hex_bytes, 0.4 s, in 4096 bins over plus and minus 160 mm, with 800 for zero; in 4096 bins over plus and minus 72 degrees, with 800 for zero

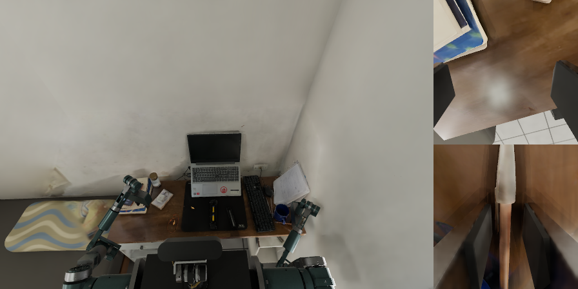R 470 1252 504, 6 100 -1, -15 0 -99, 21. L -488 1130 581, 0 100 0, 95 0 -31, 62. Camera 1266, -1 71 70, 100 2 0

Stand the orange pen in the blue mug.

7FC802802800800800FFF800800800800800800390
